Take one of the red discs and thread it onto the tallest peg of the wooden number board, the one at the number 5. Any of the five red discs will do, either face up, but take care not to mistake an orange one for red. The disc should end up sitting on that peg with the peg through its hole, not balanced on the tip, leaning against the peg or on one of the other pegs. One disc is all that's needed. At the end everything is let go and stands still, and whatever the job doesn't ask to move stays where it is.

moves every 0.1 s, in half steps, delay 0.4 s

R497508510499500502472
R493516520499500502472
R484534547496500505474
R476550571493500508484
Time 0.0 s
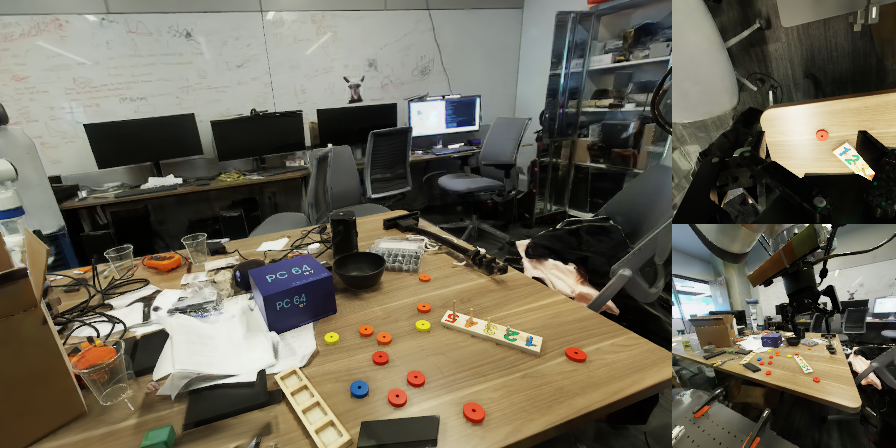C519 R628560343517597515402518492083e600456221

R468576602491502511492
R464596625488504514500
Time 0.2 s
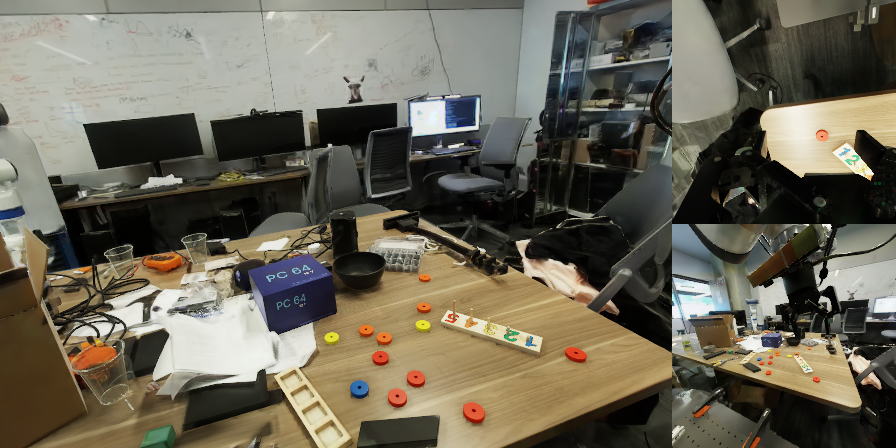C519 R628560343517597515402518492076e600455222

R465614636485504514500
R467626640485504514500
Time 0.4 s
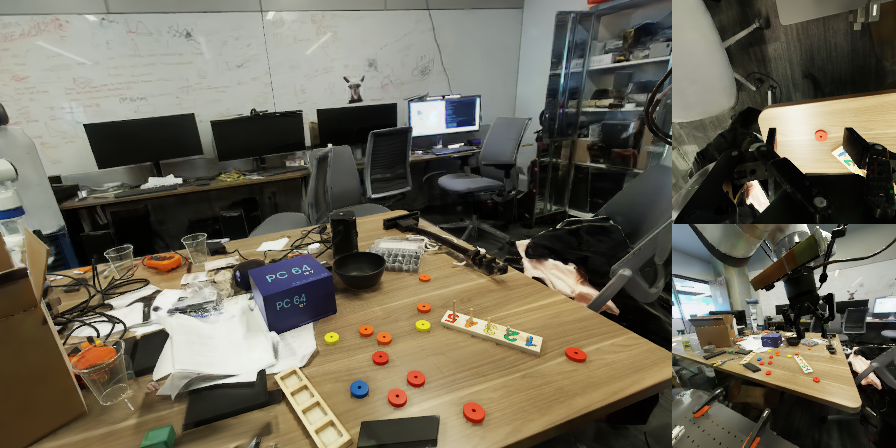C519 R627562345516598515402518491059e601454226

R471634638484502513500
R473638635485500511500
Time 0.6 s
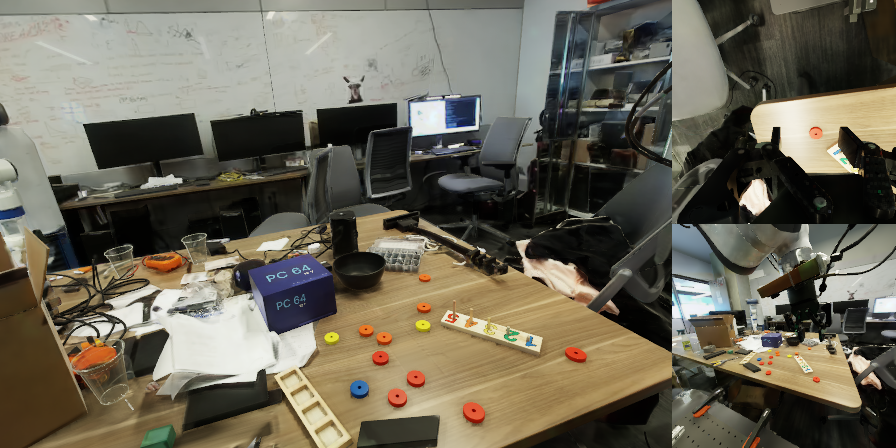C519 R624567350514598514402515490055e602452235

R477642628488498511500
R478646621488498511500
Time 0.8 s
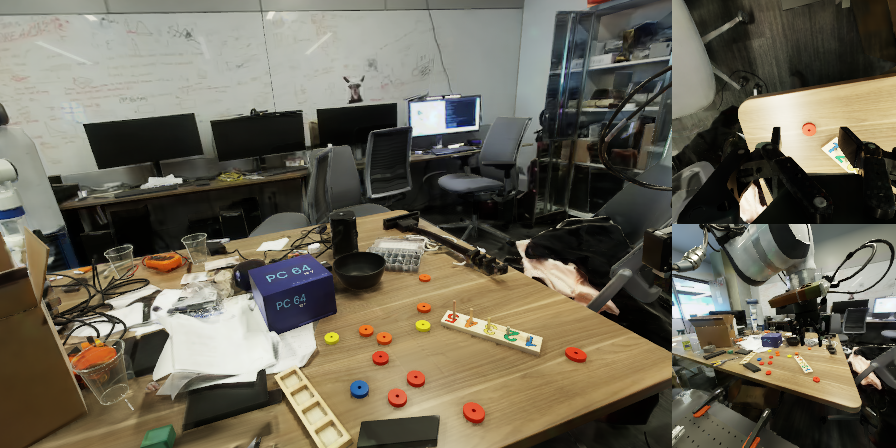C519 R621574359510599511401511491055e603450250

R481642602491498508500
R485636588493498508500
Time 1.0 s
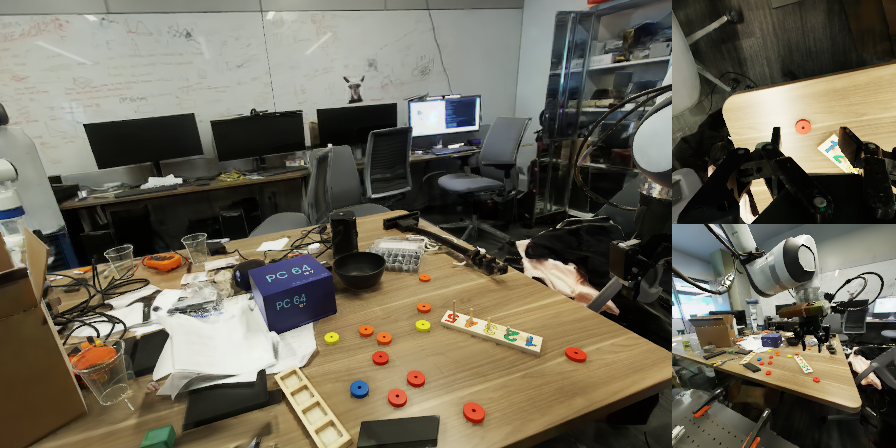C519 R618583367506600507401507492055e602451266

R492616567498498506500
R497598550
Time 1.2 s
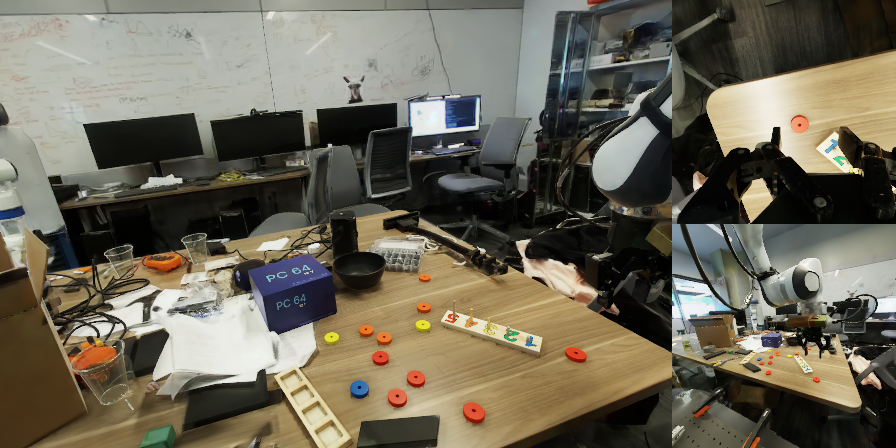C519 R616593375504600504400504492055e601455281

R501570535
R502548525
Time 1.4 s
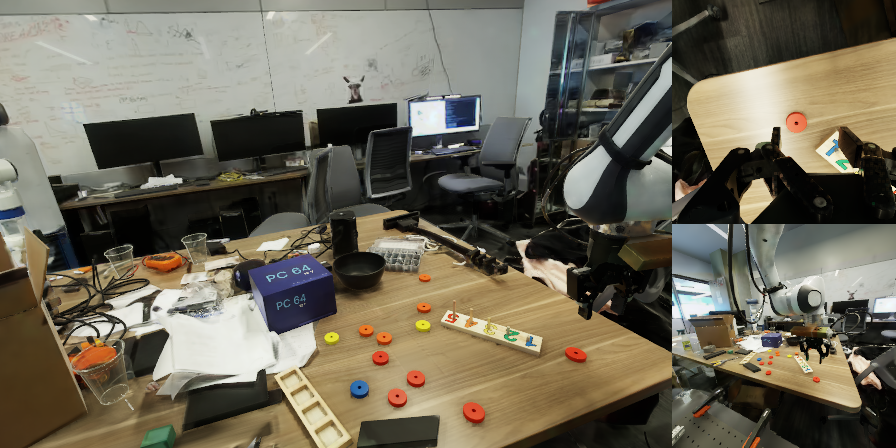C519 R614604381502600501400502492055e599461293

R502524520
R501508517
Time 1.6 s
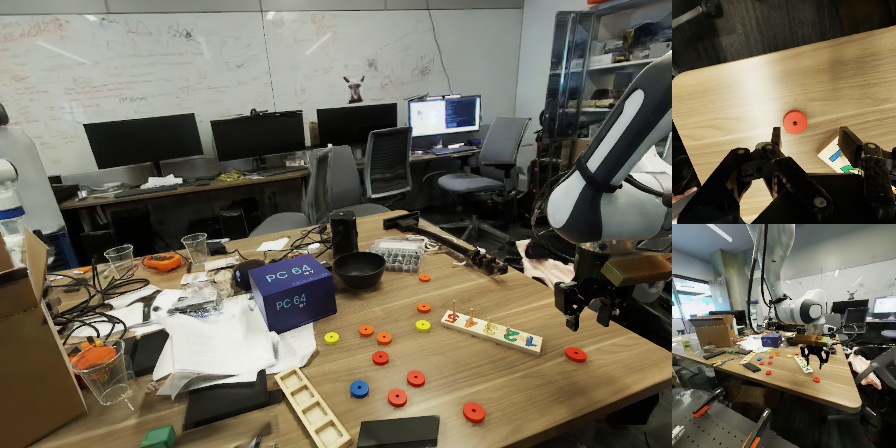C519 R613613385501600499400501491055e599467302

R500500516
R500496513
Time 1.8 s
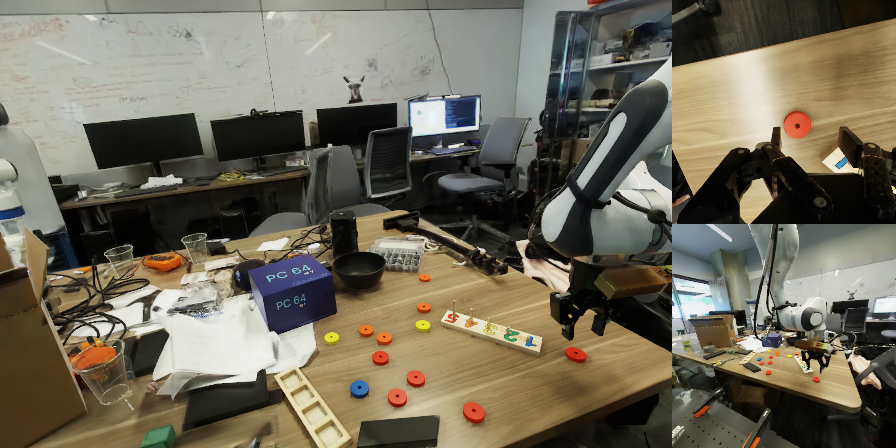C519 R613619386501600499400501491055e599470306

R499498510
R499498507
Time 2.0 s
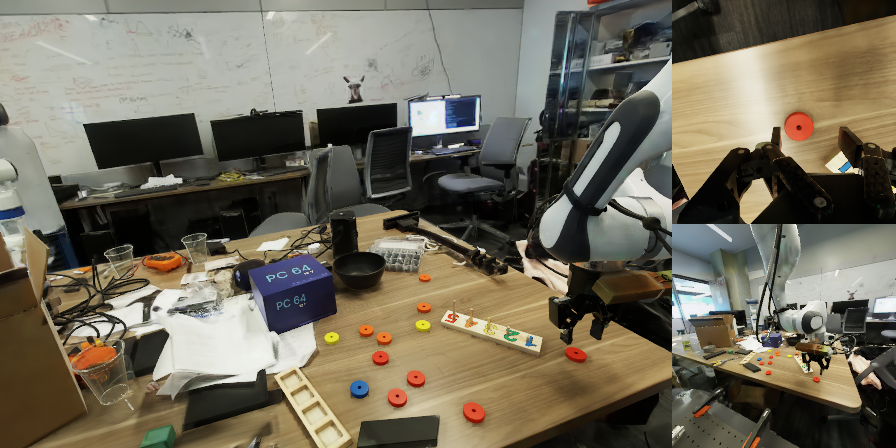C519 R613621387501600499400501491055e599472308

R499498507
R499500504
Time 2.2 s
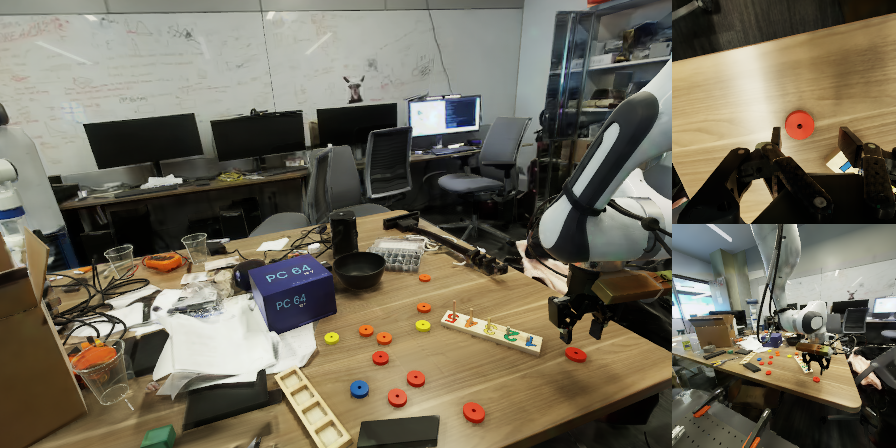C519 R613621388501600499400501491055e599472308

hold
hold
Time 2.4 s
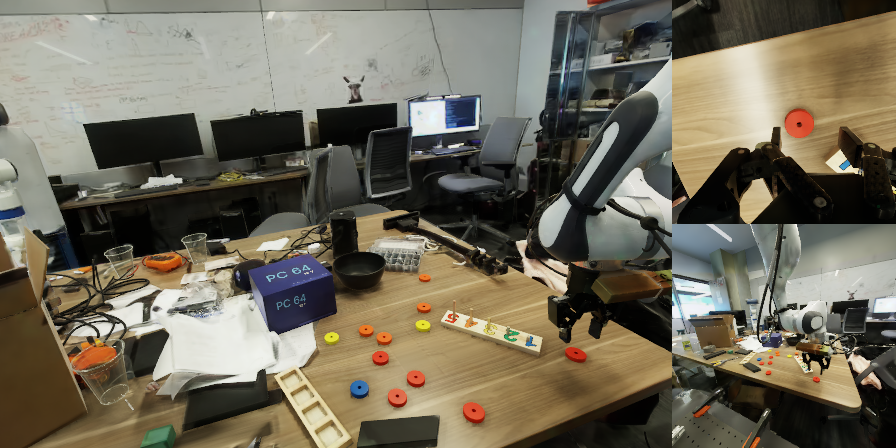C519 R613621388500600500400500491055e599472308

hold
hold
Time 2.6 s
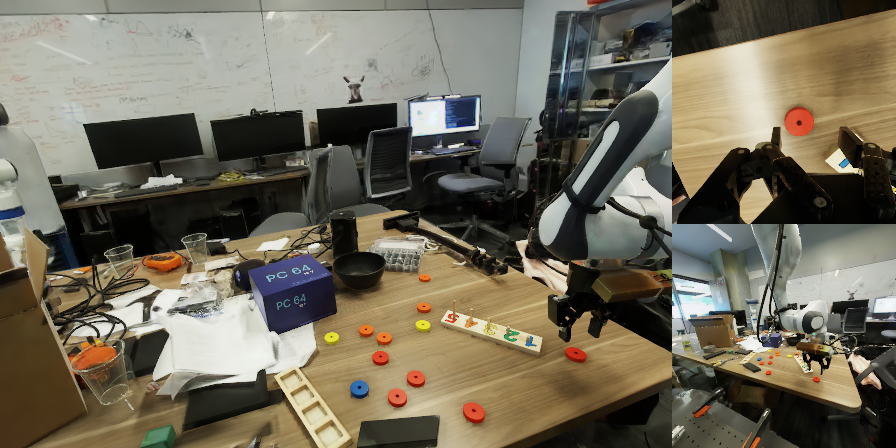C519 R613621388500600500400500491055e600472308

hold
hold
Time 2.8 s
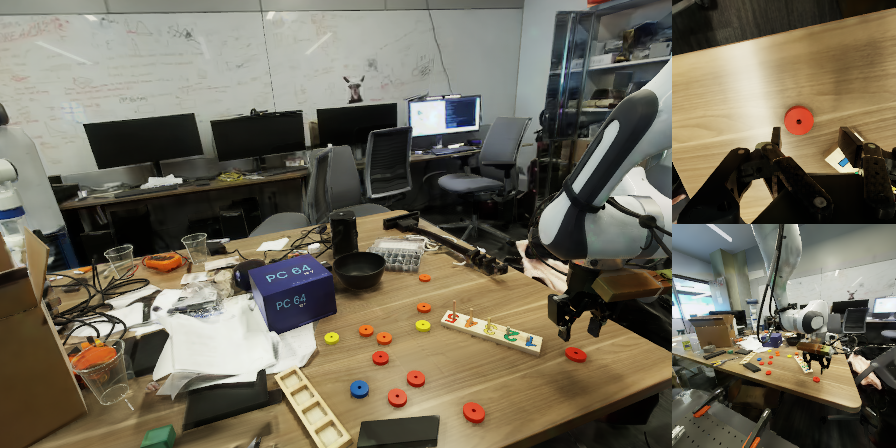C519 R613621389499600500400499491055e600472308

R505510504
R508522507
R509536505
R509548505
R505550504
R502546504
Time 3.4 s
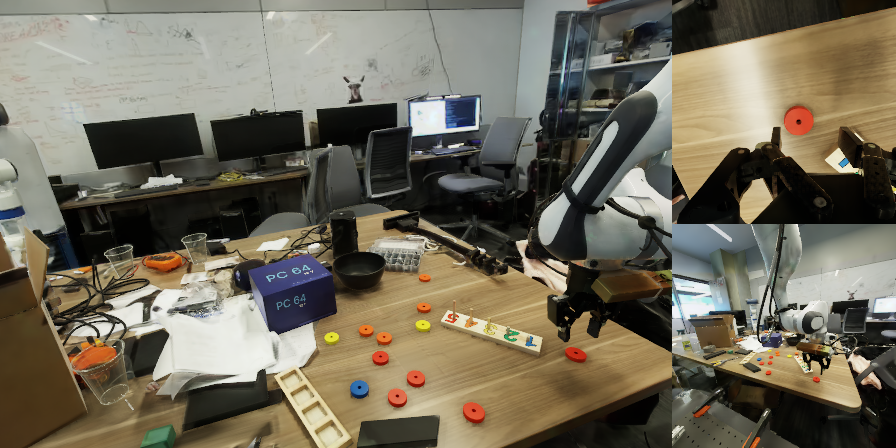C519 R613621389499600500400499491055e600473309

R500538506
R499530504
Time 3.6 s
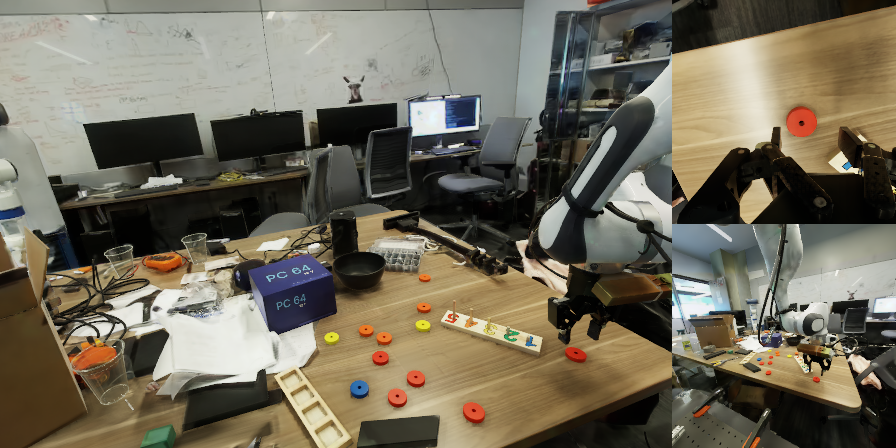C519 R614624389499600500400499491055e600474310

R499520504
R500514503
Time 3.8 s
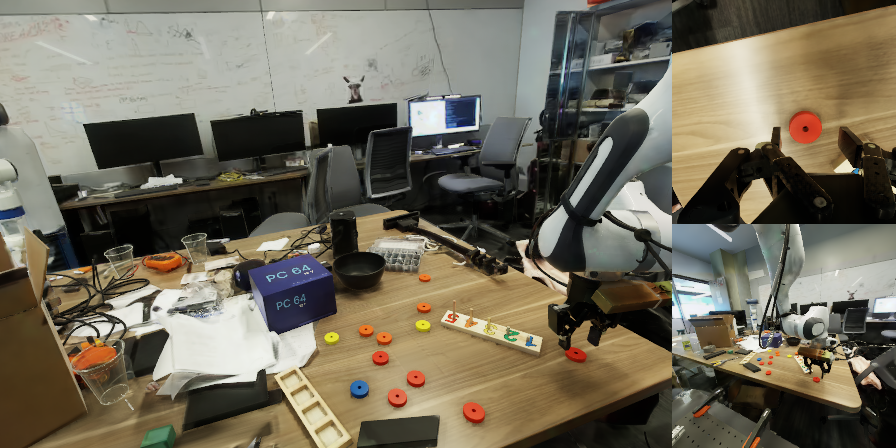C519 R614628389500600500400500491055e601476312

R500506503
hold
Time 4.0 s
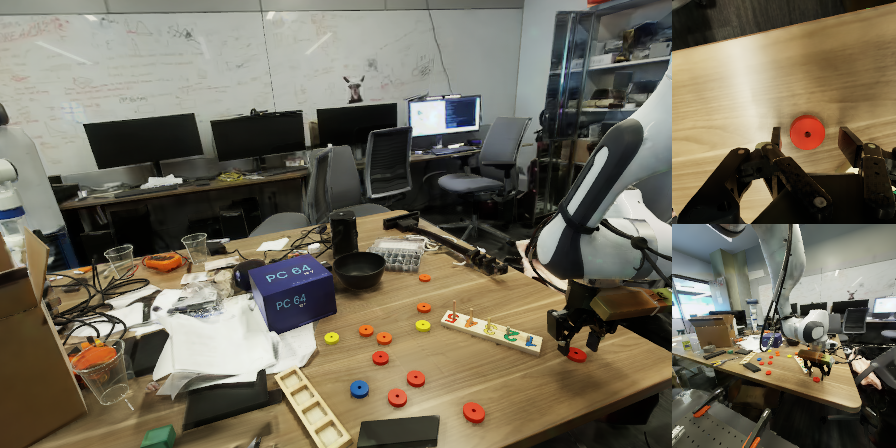C519 R614631389500600500400500491055e601478314

hold
hold
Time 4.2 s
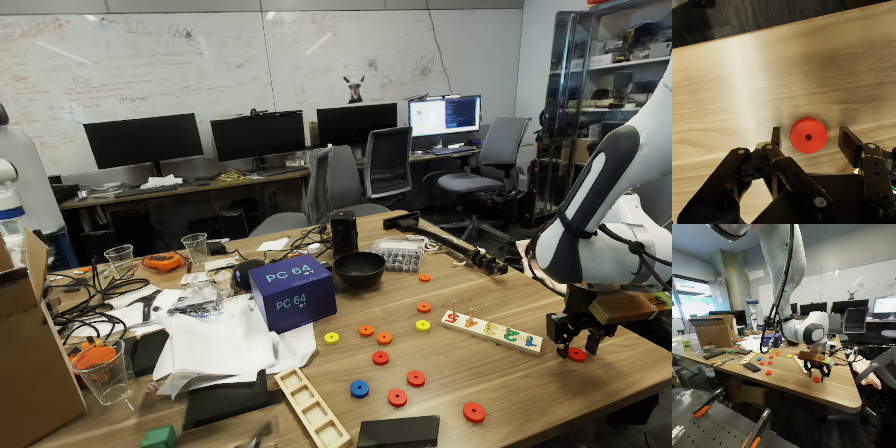C519 R614632389500600500400500491055e601480315

hold
hold
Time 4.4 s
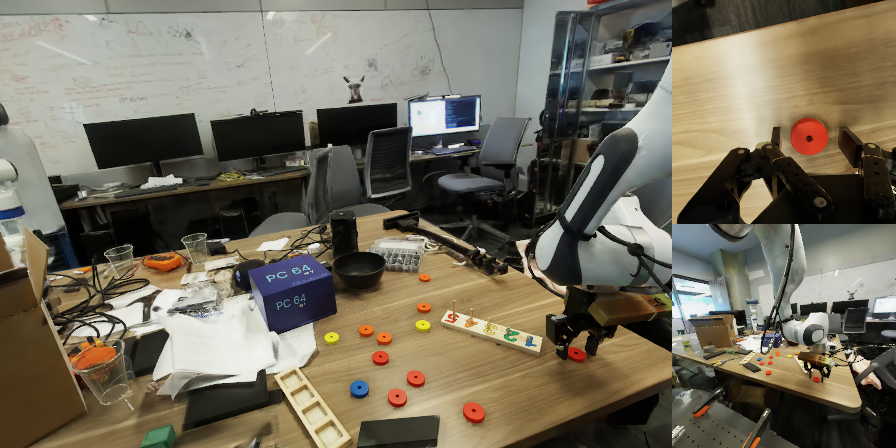C519 R614633389500600500400500491055e601480316

R500500500500500500460
R500500500500500500460
R500498500500500500460
R500500500500500500460
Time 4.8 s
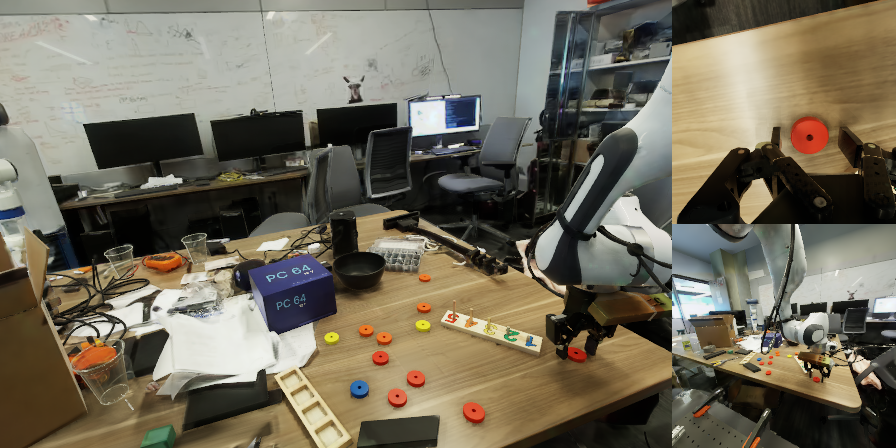C519 R614633390500600500400500491055e601480316

R501500498498500499464
R500500497498500499464
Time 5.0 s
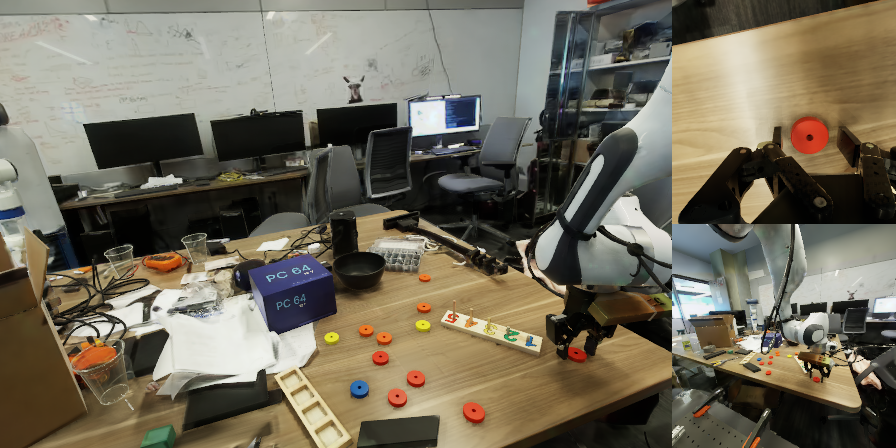C519 R614633390500600500400500491048e601480316

R500500497498500499464
hold
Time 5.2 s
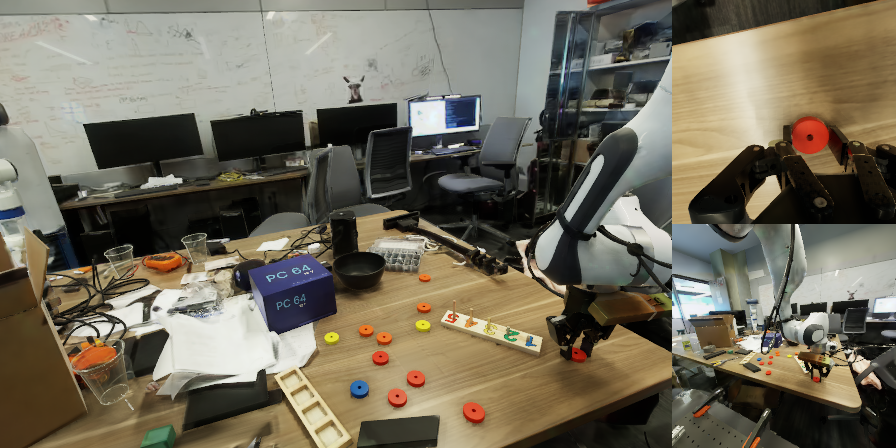C519 R614633390500600500400500491035e601480316

hold
hold
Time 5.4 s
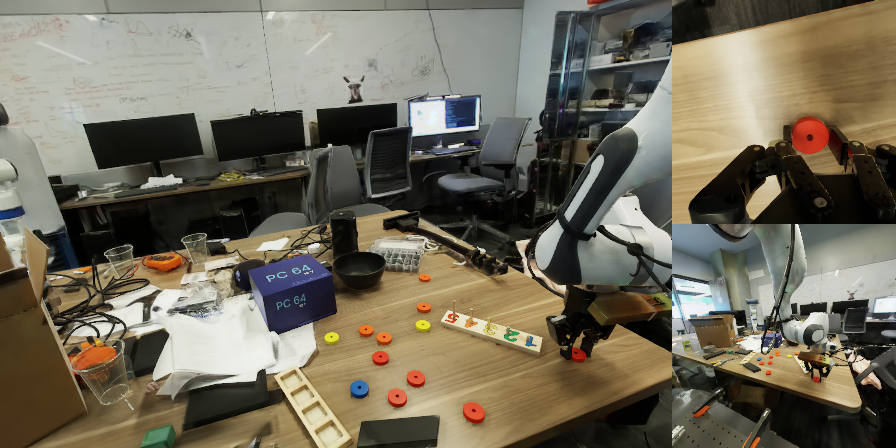C519 R614633390500600500400500491035e601480316

hold
R498488499
R497476500
R485448508
R474422515
R446398532500498500490
R423386547498496499490
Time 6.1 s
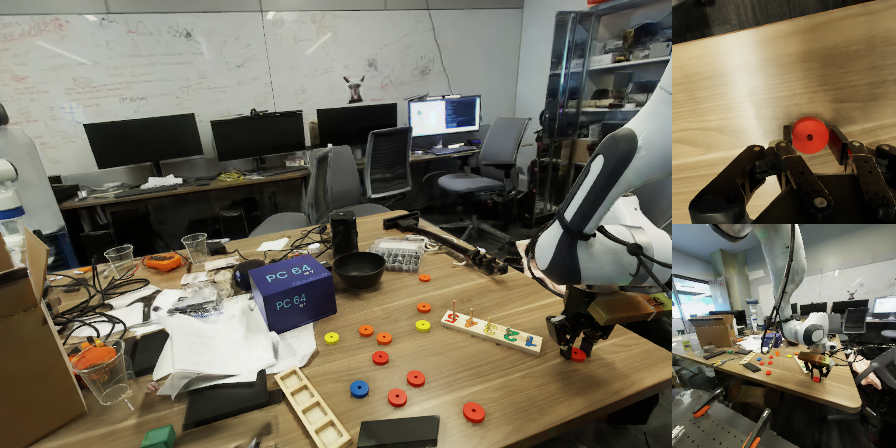C519 R614633390500600500400500491035e601480316

R402392558498492499490
R393404566497490497490
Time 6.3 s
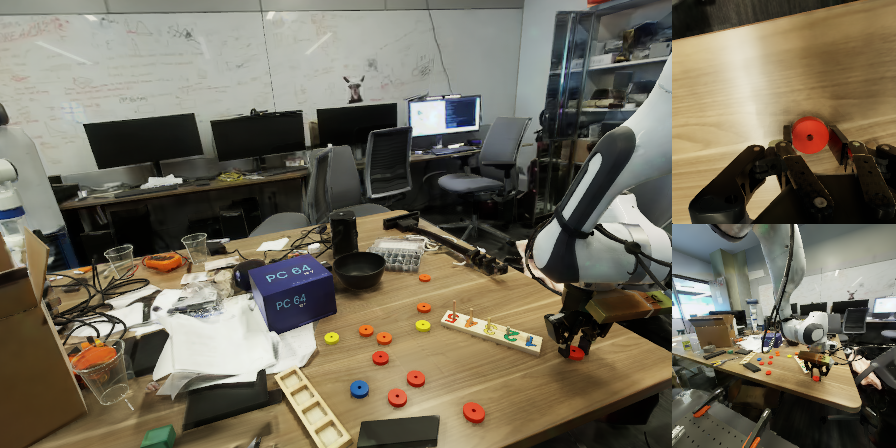C519 R613631391500600500401500490035e600480315

R389424574498488496490
R388440578498486496490
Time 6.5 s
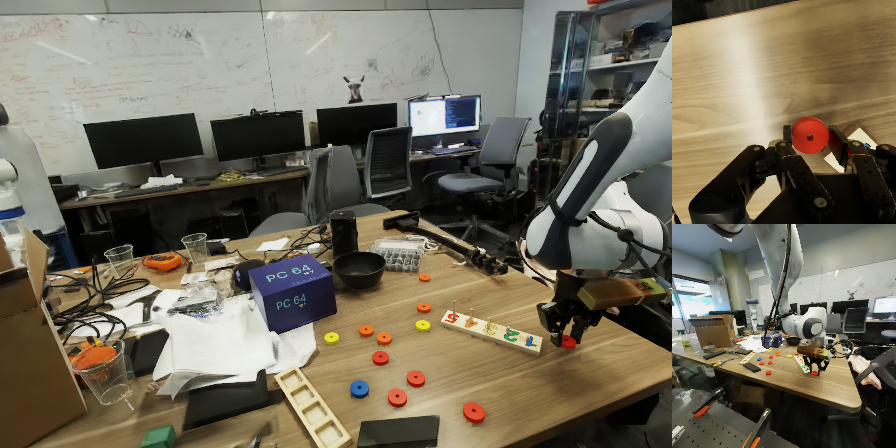C519 R608625394499600501401499489035e598477313

R387458582498486496490
R390474588498486496490
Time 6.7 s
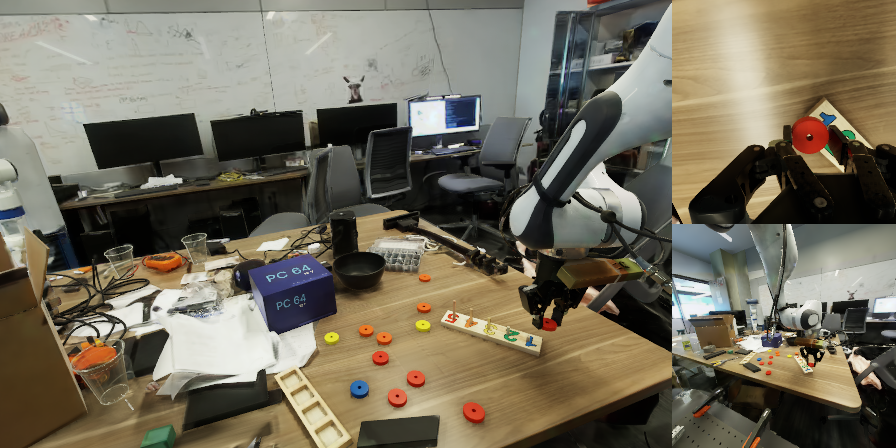C519 R600617399498600501401498486035e595475311

R402494587497488495490
R411508585497490495490
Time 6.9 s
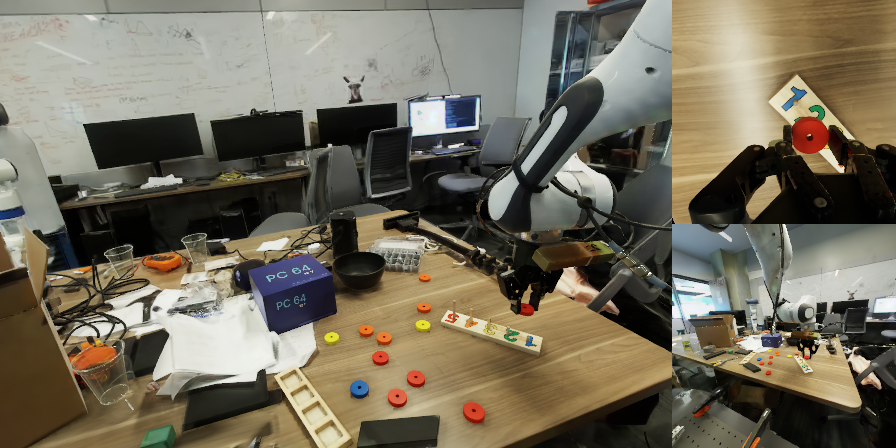C519 R590611405498600501402498482035e592474310

R432524573498492493490
R447532562500496494490
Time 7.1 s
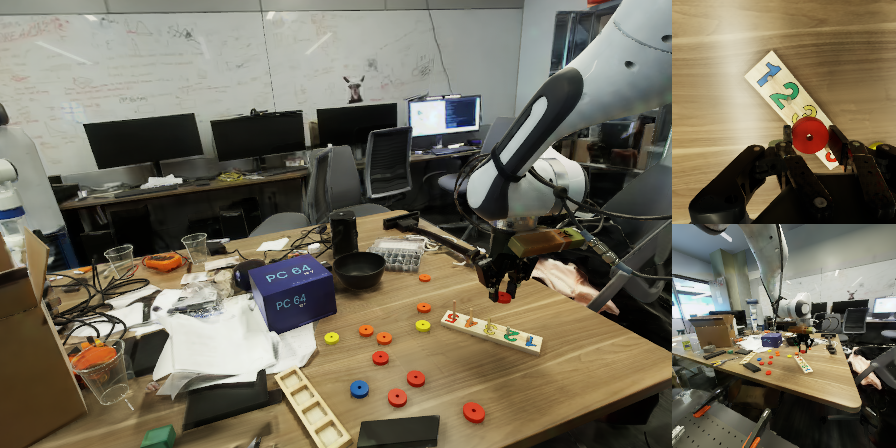C519 R580607410497600501403498477035e589476311

R471536546
R488534532
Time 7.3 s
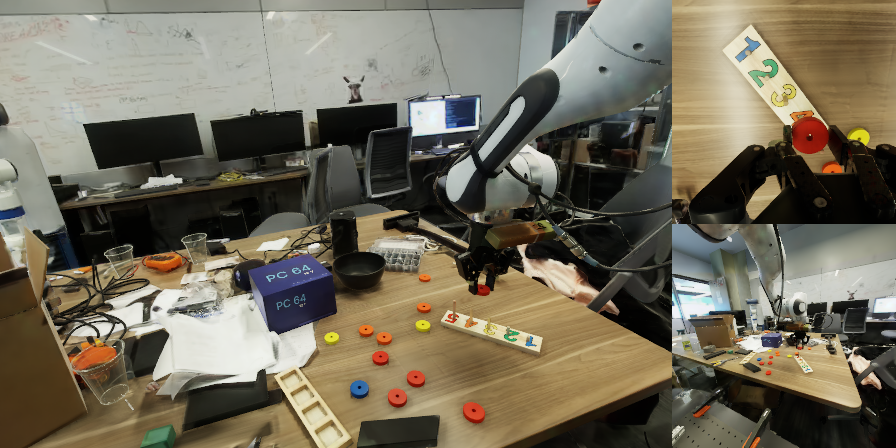C519 R571605416497600500404497473035e587479314

R500522521
R507510514
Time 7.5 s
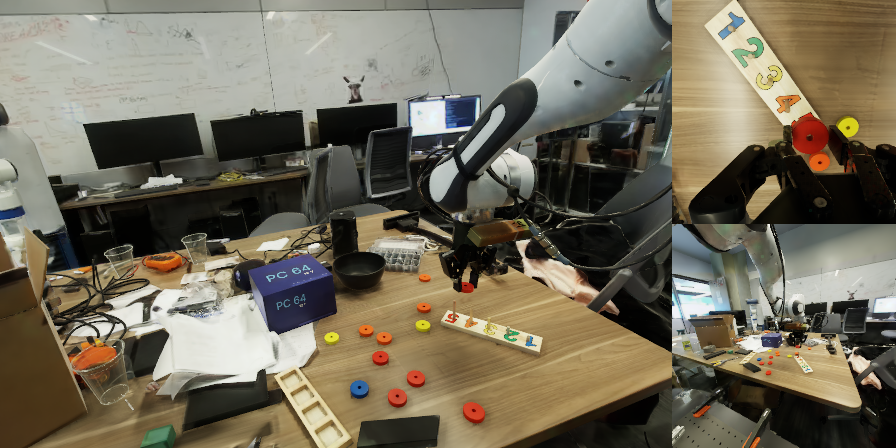C519 R565606420497600500405498470035e584483317

R508500509
R508496507
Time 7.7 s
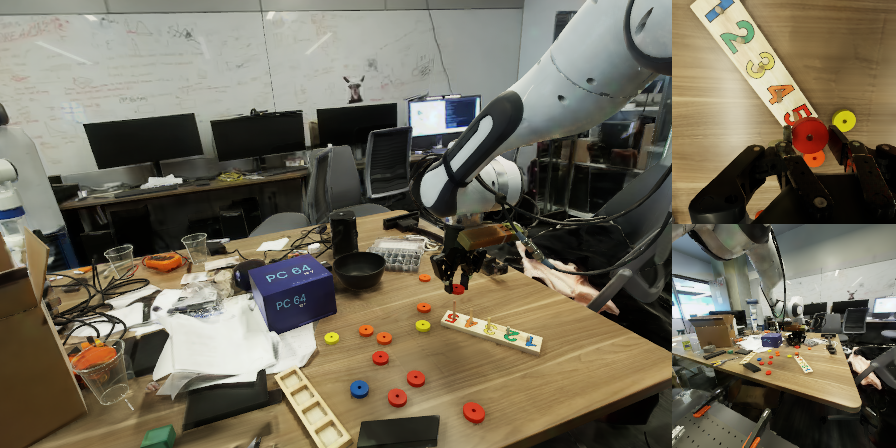C519 R562609423497600500405498469035e583487319

R509496505
R509496505
